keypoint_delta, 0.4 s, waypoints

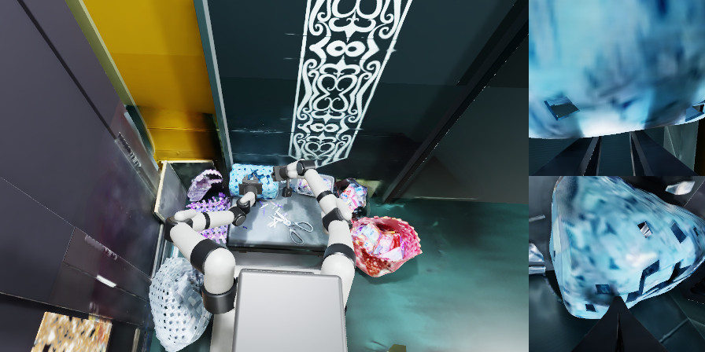R 39 1228 724, -56 77 30, -82 -45 -36, 0. L -63 1214 711, -3 31 95, -100 0 -4, 25. Camera 1340, 0 86 51, 100 0 0

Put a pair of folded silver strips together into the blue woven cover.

R500499501500501498500501498 L494477481497538484507539483
